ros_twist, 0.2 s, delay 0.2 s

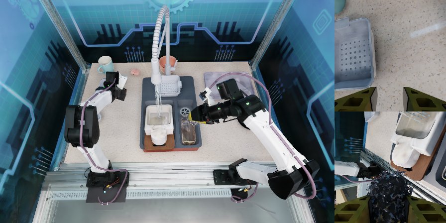R 185 -91 275, 6 79 -61, 21 -61 -76, 31. L 462 283 95, 61 5 -79, -25 -94 -25, 28. Camera -166 13 940, 50 0 -86, -1 -100 -1

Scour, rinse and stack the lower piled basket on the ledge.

right_twist: {linear: {x: 0.000, y: 0.000, z: 0.000}, angular: {x: 0.00, y: 0.00, z: 0.00}}
right_gripper: {position: 0.000}
left_twist: {linear: {x: -0.003, y: 0.027, z: -0.013}, angular: {x: 0.01, y: 0.01, z: 0.13}}
left_gripper: {position: 0.028}
